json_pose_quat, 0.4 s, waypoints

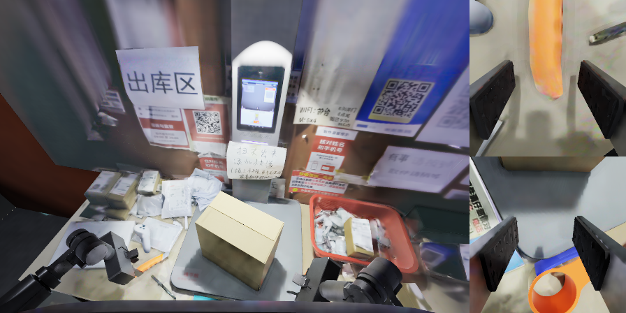R 311 -200 108, 33 23 -92, 82 -54 16, 45. L 403 382 11, 13 -20 -97, -83 -55 0, 52. Base. Camera 61 1 924, 73 0 -68, 1 -100 0
{"right": {"position": [0.311, -0.200, 0.108], "rotation": [0.021, -0.854, -0.477, -0.205], "gripper": 0.045}, "left": {"position": [0.403, 0.382, 0.011], "rotation": [0.057, 0.875, -0.468, 0.105], "gripper": 0.052}, "base": [0.000, 0.000, 0.000]}

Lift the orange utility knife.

{"right": {"rotation": [0.021, -0.854, -0.478, -0.205]}, "left": {"position": [0.408, 0.376, -0.016], "rotation": [0.057, 0.874, -0.470, 0.105]}}
